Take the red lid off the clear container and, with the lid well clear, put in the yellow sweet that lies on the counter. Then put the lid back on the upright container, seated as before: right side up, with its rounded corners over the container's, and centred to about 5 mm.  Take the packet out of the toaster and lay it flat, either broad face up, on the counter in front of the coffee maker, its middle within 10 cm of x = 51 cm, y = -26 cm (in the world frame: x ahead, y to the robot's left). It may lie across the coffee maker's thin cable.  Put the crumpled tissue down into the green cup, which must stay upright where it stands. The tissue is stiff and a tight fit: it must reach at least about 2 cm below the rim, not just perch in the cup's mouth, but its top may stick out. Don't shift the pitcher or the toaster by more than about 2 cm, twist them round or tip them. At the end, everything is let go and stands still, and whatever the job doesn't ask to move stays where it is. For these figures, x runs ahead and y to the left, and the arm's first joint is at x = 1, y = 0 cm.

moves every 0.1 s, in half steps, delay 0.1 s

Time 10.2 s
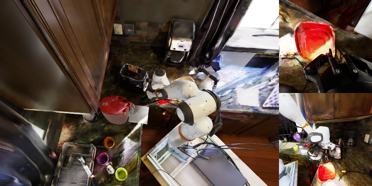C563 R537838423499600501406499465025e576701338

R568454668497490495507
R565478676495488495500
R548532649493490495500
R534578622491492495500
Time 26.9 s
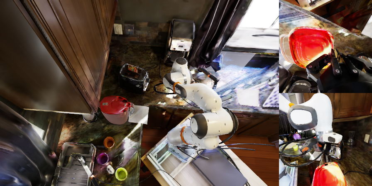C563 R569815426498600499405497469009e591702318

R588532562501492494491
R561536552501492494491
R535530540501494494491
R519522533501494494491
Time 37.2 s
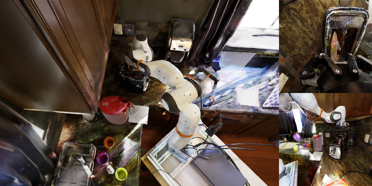C563 R490797463484598506465500406053e559708356

R499502504500498498460
R499502504500498498460
R499500504500500498469
R499500504500500498479
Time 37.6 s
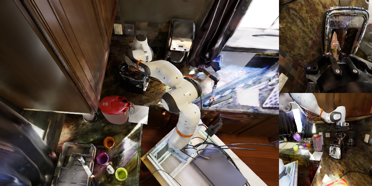C563 R490797462484598506465500406020e559708356

R499500504500500500481
R501500504500500500481
R501500504500500500481
R501500504
R501500504
R501500504
R501500504
R501478504
R504456503
R506408501
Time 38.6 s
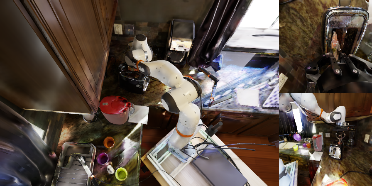C563 R489796463484599506466500406019e559708356

R510364500
R519330495
R528310488
R568352480515504492490
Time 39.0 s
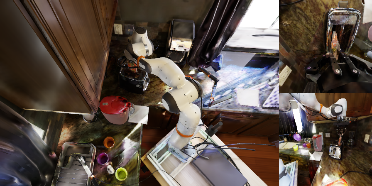C563 R489780464484598507468501405019e560707355

R603400475532504487490
R641464464547504481490
R661510451557502482490
R667548436563500483490
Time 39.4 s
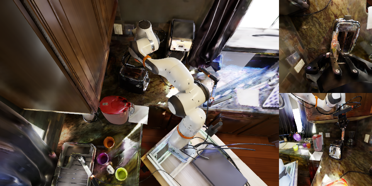C563 R503763468493597524468521408019e568704347

R665568424567496484490
R648592417567494484490
R630606418567494486490
R583588421548494493490
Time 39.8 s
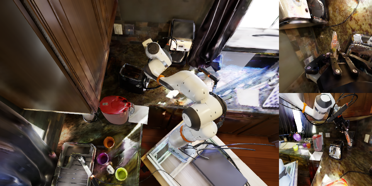C563 R528771468505582556474556421019e582701330

R556584434541496496490
R535572445531496499490
R528564460533500497490
R528568464531500497490
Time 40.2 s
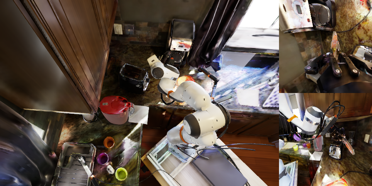C563 R538783462508567573481573435019e582701320

R523556469522500499490
R523570471522500499490
R517570478524500500490
R523604479539500494490
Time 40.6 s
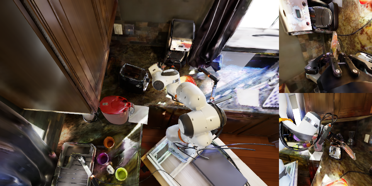C563 R542792460510556582485582445019e577701321

R527634482552500490490
R525660482558498489490
R507668479543496494490
R495666479524494502490
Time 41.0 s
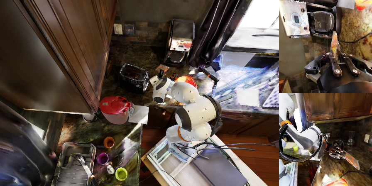C563 R548810460515534593493594466019e573701332

R490636484511496506490
R493604493505498507490
R493568495503498507490
R493546495503498505490
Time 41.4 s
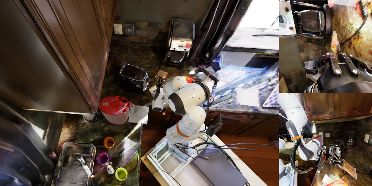C563 R548831458514529595494596472019e567705353

R495520495503498505490
R495506491503498505490
R496500487503498507526
R498500486501498506526
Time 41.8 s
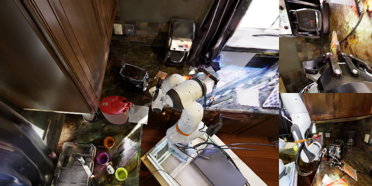C563 R547836460514528595494596473019e565708359

R498500484501498504526
R500498484501500504517
R500498484501500504507
R502496486
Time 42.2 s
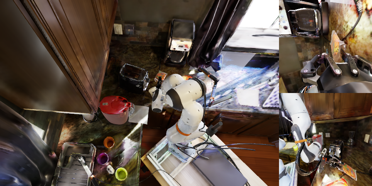C563 R547836459513528595493596473045e565708359

R504494488
R503492492
R503492496
R502490498
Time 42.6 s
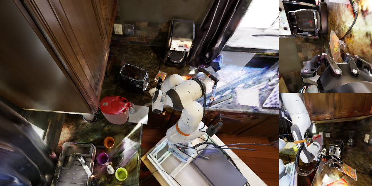C563 R547837458513528595492596473044e564708359

R500492500
R500494500
hold
hold
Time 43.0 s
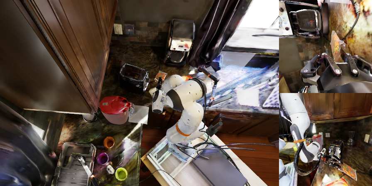C563 R547835458513527595492596474044e565707358

hold
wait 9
R493500479
R486498457
R480488430496502499500
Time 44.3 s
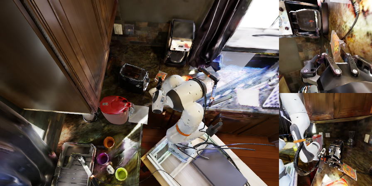C563 R546836457512528595492596473044e565707357

R479476414496504501500
R480448416478514511500
R487426423461522516500
R488402431448528525500
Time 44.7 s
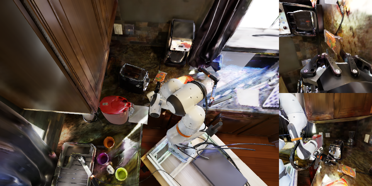C563 R542836446515536592487593465044e565705349

R485384435443530528500
R480386420443528530500
R478398406443524530500
R472422366444518526500e622530332
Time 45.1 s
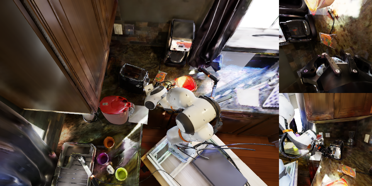C563 R538823436521563575469577444044e575701325

R461440328444512524500e656544351
R450454294442506522507e683556374
R448462270442502520507e699566402
R447470258442500520509e698572435
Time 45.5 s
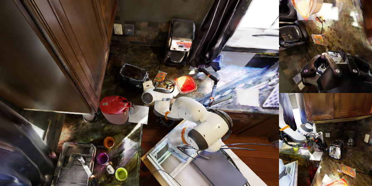C563 R531815419519580557456559432047e589704309

R452476264447498518505
R457482287451498515505
R456490305452498513500
R447496314450500513505
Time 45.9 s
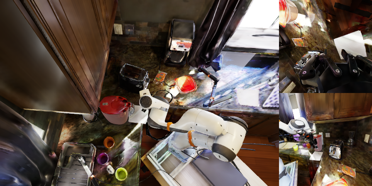C563 R520810385509593535451534420055e612712303

R440498319450500511500
R429500324461506506500
R421500328471510502500
R412508329482514497500
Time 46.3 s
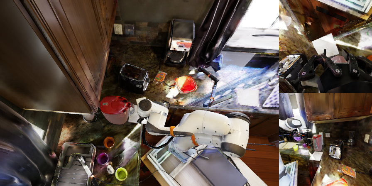C563 R510809359499599514450512414060e620714309

R406514332487516492500
R395522337489518492500
R383530339489518492500
R376536342487518492500
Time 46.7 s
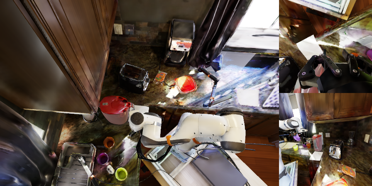C563 R497809335497599510446507416060e613710314

R372542341487518490500
R368544341487520490500
R367546336485520490500
R367546336485518492500
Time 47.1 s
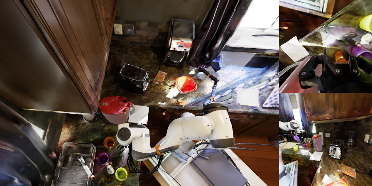C563 R480812313497600507440504420060e594703316

R366546342487518492500
R377544364489516492500
R387542380491516491500
R408536409491514491500
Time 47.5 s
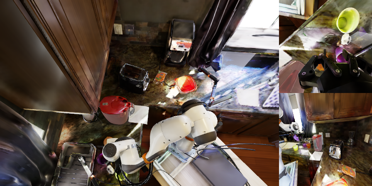C563 R463816290497600503435500424060e571701320

R429530433493512493500
R455524461495510493500
R475518480499508494500
R487514492501506494500
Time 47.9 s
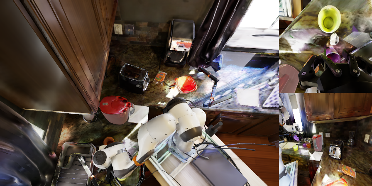C563 R454819280498600499433498426060e557704323

R494510497501504494500
R498510498501504494500
R500510500501504494500
R502510500501504494500
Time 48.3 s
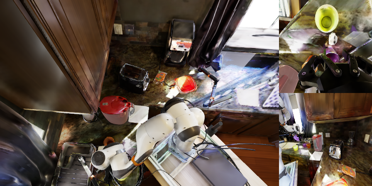C563 R453820280498600499432498427060e555704323

R502508500
hold
hold
hold
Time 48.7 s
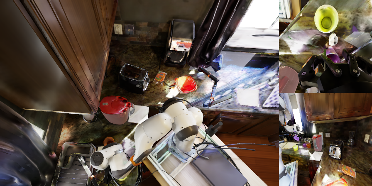C563 R453821279500600499431500428060e553705324

hold
hold
hold
R501498504
R501498504
R501498504
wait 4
R506514487500492500500
R512532472500484500500
R516564464500480500500
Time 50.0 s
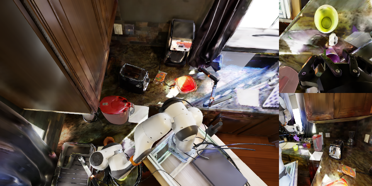C563 R453821279501600500431500427060e552705324

R514592458500478500500
R507604467498484502500
R500606474496492501500
R495590481
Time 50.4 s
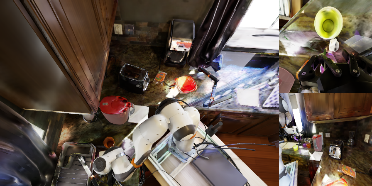C563 R456830276501600502438502421060e548707324

R492574487
R492550489
R494532489
R494520487
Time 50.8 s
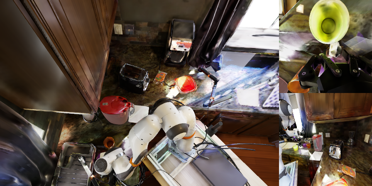C563 R456840275501600501439501421060e542709325

R494512487
R496512489
R494512489
R495512491
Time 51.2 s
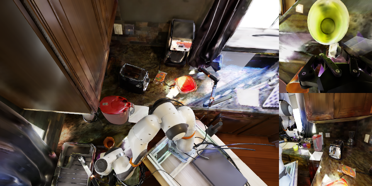C563 R455840274501600500439501421060e541710325

R499510496
R500508498
hold
hold
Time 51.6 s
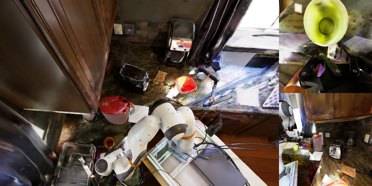C563 R455842273500600500439500421060e540710325

hold
hold
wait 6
R500498500500500500460
R500498500500500500460
